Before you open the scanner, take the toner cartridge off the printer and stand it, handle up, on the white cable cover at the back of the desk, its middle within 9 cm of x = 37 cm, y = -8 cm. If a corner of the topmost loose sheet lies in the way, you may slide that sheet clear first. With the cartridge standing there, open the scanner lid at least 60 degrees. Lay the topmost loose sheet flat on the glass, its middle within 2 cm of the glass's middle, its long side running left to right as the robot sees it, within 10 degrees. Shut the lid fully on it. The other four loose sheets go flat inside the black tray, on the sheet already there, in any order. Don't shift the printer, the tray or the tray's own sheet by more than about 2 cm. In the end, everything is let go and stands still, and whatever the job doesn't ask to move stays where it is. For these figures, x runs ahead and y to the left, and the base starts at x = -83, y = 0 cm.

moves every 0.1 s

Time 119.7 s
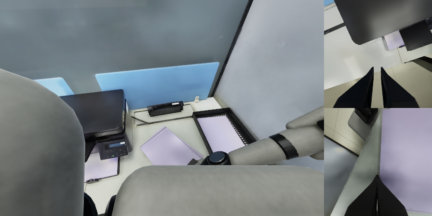C546 R540658283505599490433511573000e601548283 L373578284503597525599501484014e429493216

R498502508499497500500
R497501510
R498500505
R499501504499498500500
R498501505
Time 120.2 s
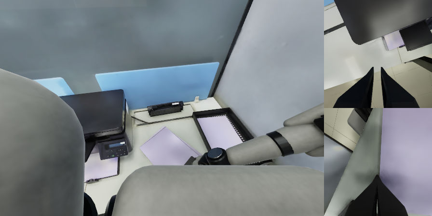C546 R539658285506599489430512571000e600548284 L373578284503597525599501484014e429493216

R498500507
R498498510501499500500
R498497512501498500500
R497496513
R498496510
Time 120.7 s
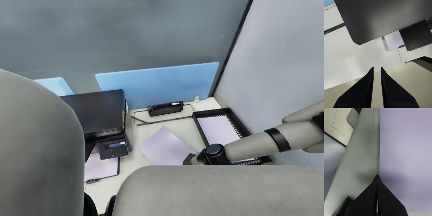C546 R539658289506599490429511570000e599547285 L373578284503597525599501484014e429493216

R499499500
R499502497
R500503498
R500500500500500500500
R500500500
